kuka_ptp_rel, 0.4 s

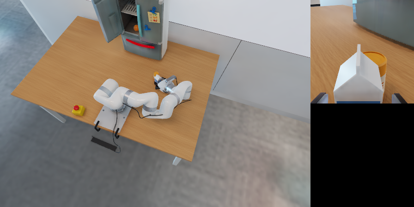R joints 81 -82 -124 95 -185 -67 64, 327 -224 37, 48 76 -44, 85 -53 0, 69. Camera -451 -514 1257, 42 17 -89, 37 -93 -1

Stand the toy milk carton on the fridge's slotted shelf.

PTP_REL {A1 0.16, A2 -0.47, A3 0.05, A4 -0.13, A5 0.07, A6 0.30, A7 -0.05}
GRIP(14.9)
